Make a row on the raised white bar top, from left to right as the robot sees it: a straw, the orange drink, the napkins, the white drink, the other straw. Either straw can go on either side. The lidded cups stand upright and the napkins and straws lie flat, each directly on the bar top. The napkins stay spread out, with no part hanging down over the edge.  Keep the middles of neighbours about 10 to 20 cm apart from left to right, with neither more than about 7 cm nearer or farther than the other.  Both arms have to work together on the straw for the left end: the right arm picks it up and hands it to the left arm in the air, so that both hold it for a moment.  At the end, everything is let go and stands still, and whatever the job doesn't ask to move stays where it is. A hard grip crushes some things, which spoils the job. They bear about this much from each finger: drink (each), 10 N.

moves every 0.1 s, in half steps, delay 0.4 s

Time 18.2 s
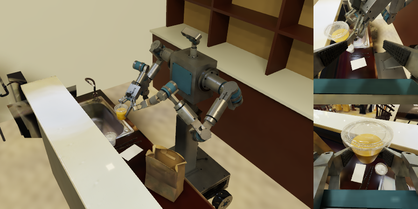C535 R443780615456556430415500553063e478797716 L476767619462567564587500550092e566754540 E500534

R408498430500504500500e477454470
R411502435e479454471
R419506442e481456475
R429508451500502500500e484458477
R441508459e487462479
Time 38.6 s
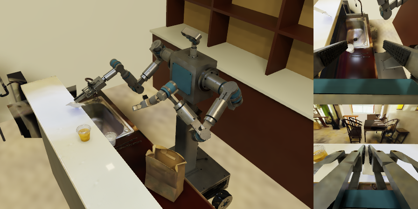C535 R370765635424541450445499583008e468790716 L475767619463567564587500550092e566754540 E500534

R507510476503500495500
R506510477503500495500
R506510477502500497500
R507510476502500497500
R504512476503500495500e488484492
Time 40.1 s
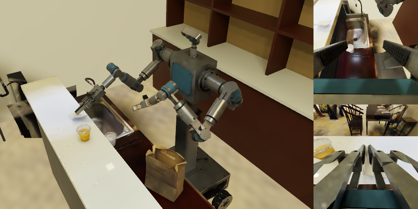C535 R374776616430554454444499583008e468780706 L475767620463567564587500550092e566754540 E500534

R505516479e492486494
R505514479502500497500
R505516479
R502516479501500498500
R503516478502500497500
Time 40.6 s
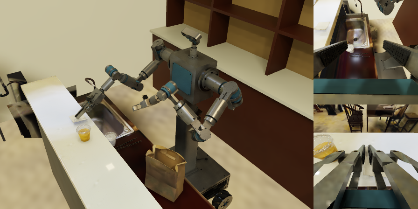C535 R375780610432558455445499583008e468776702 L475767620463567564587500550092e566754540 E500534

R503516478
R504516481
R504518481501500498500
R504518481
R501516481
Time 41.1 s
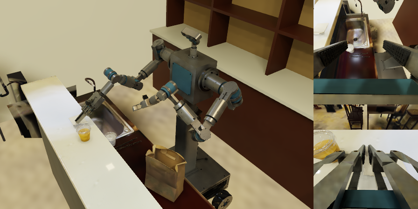C535 R376784604434561456445499583008e467773700 L475767620463567564587500550092e566754540 E500534

R501518481
R501514484501500498514
R502512489501500498506
R504496498500500500511
R508484506500500500506
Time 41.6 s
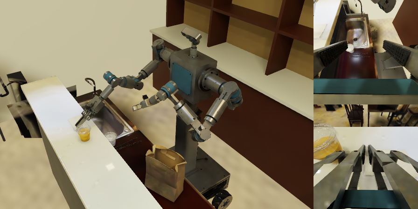C535 R377789599434562457445499583008e468771698 L475767620463567564587500550092e566754540 E500534

R508480513500500500505
R507480514
R502484518
R500486522
R500486522500500500540
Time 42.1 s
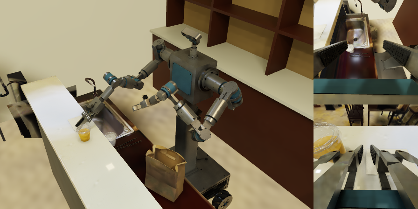C535 R378789598434562457445499583020e469770698 L475767620463567564587500550092e566754540 E500534

R500486522500500500540
R500484522500500500540
R500484522500500500540
R499492512500500500529
R501500503500500500514
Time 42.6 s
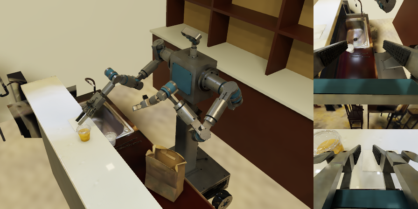C535 R378783603434562457445499583043e468771699 L475767620463567564587500550092e566754540 E500534

hold
Re492500504
Re492498504
hold
hold
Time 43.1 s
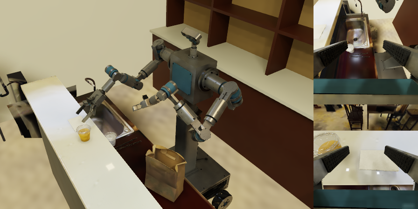C535 R379781606434562457445499583092e467772700 L475767620463567564587500550092e566754540 E500534

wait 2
R502498504e498504503
R507496512497498498500e495514511
R517492521494494498500e493528524
R530488530493490500500e492540533
R542488538493486500500e493546542
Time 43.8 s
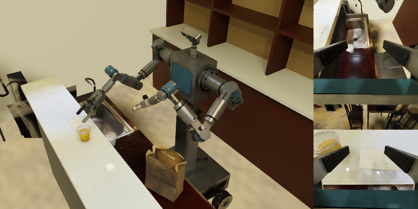C535 R379781607434562457444499583092e467773701 L475767620463567564587500550092e566754540 E500534

R552490545493482500500e493548549
R565492547495480504500e496550553
R571494548498480506500e497548554
R573498545500480507500e501542549
R567502541500482507500e501536544
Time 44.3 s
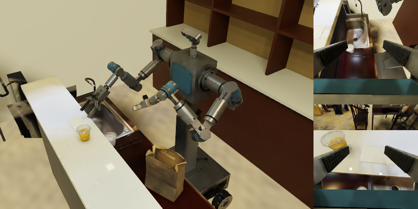C535 R387777614439559447437504577092e465781708 L475767619463567564587500550092e566754540 E500534

R556504531501486506500e501526534
R535506519502492504500e501514520
R513504506e500504507
R502502501
hold
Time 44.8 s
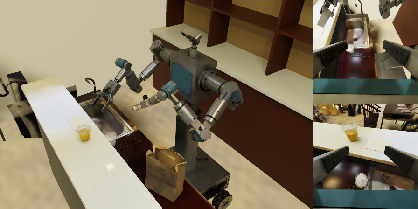C535 R405775625446555436424501565092e465792721 L475767619463567564587500550092e566754540 E500534

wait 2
R497520508e501514520
R493576524499506504500e512548571
R510642543500508507500e532582633
R551692557504500505500e552588679
R598704562503490499500e565568692
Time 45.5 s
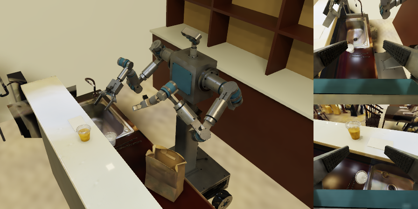C535 R408776627447554435422500563092e466795727 L475767619463567564587500550092e566754540 E500534

R622676559502486494500e563538670
R596616544503490492500e542514609
R540548520503496495500e516502540
R507508505
hold
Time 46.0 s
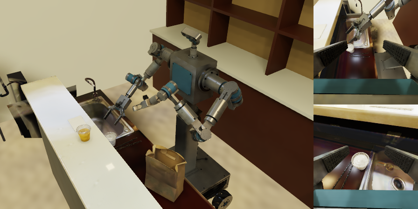C535 R418812637446552434422498563092e475811759 L476767619462567564586500550092e566754540 E500534

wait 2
R496508492
R492516487
R489520488
R489520488
R490520486
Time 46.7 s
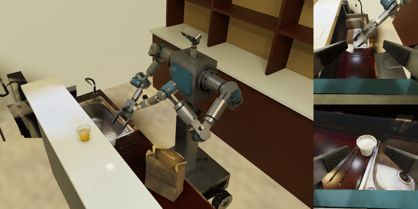C535 R431828643451555433419500559092e481812773 L475767620463567565587500550092e565754540 E500534

R490518486
R490518486
R490518486
R490518486
R490518486501500503500e510504490
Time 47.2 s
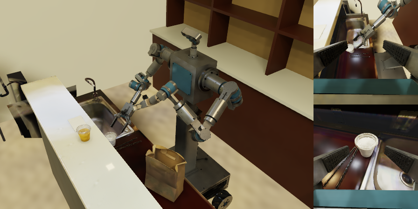C535 R428833639451555433419500559092e481813771 L475767620463567564587500550092e565754540 E500534

R490518486e510504490
R491518484
R490518486
R490520486
R488518485
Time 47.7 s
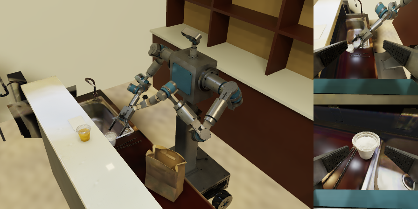C535 R425837635450555433419499559092e481813769 L475767620463567564587500550092e565754540 E500534

R488516485
R488514485
R490516483
R488516485500500500495
R490512486500500500495
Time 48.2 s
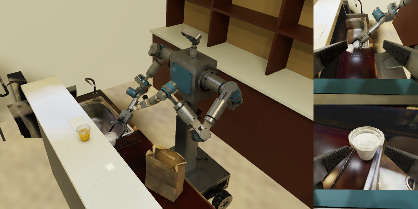C535 R423842632450555433419499559092e481813767 L475767620463567564587500550092e565754540 E500534

R492508487500500500490
R494508491500500500493
R496506495500500500490
R496504495500500500493
R498502496500500500490
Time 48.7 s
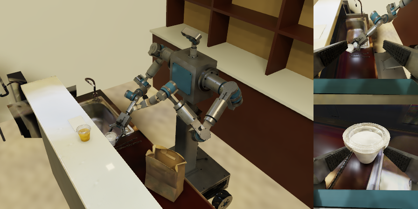C535 R420847628450555433419499559087e480813763 L475767620463567564587500550092e565754540 E500534

R499500497500500500493
R500500500500500500489
R500500500500500500492
R498500499500500500495
hold
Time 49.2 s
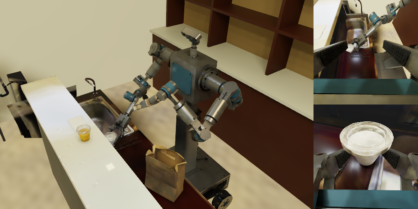C535 R419848626450555433420499559073e480813762 L475767620463567564587500550092e565754540 E500534

R500494500
R500490500
R500486500
R500484500
R498480499
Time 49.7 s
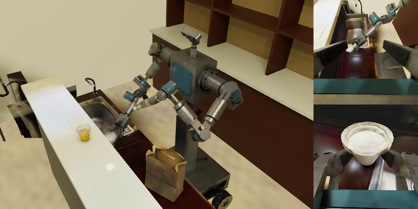C535 R419847626450555433419499559064e480813761 L475767620463567564587500550092e565754540 E500534

R499476497
R500476500
R500474500
R498474499
R498474499
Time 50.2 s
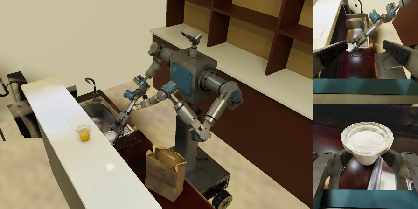C535 R419844626450556434420499559064e479813761 L475767620463567564587500550092e565754540 E500534

R498484499
R498494499
hold
hold
R488484504498502499500e491496499
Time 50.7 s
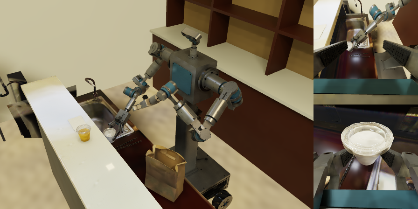C535 R419838627450556434420499559064e477812760 L475767620463567564587500550092e565754540 E500534

R462444517498504499500e463484497
R436394534498506496500e429464498
R429352548498504496500e406446499
R442328560e400432502
R462326571500498500500e405424508
R484344569501494503500e419426513
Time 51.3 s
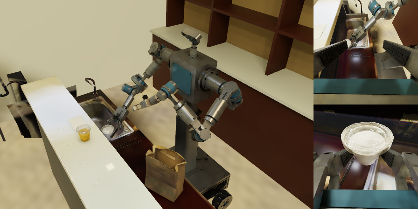C535 R414829629450556434421501561064e471809759 L475767620463567564587500550092e565754540 E500534

R498380559502494504500e441440513
R502428540e466462508
R499474516e488486507
R499496502
hold
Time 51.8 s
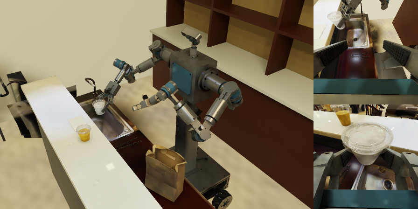C535 R403787646451556434420501560064e449792760 L475767620463567564587500550092e565754540 E500534

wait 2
R489498498e501502503
R464492492497504501500e499498494
R430488486496510499500e496494485
R401486481496514499500e492488473
R381486482496516499500e491484467
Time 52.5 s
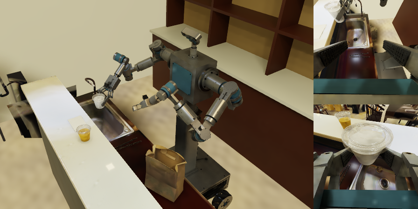C535 R402781649451556433419500559064e444787760 L475767620463567564587500550092e565754540 E500534

R369492486496516499500e489482463
R369502491500516500500e490480462
R378512494503516499500e491478460
R392516499503516499500e492480466
R411518503504512501500e493482471
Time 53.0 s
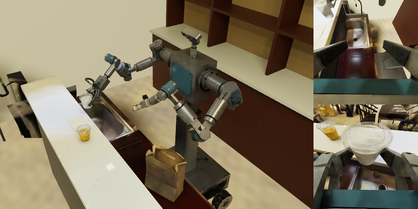C535 R378778645444554437426502568064e442784754 L475767620463567564587500550092e565754540 E500534

R437516503504508501500e496486478
R464510502e499492487
R488502499e501498496
R498500499
hold
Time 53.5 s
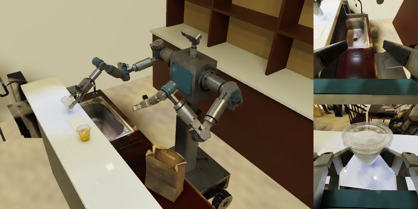C535 R351782645437556446436500576064e440779745 L475767620463567564587500550092e565754540 E500534

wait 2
R498512499
R498524499499502502500
R500524500
R500524500e518520488
R500520500e520518482
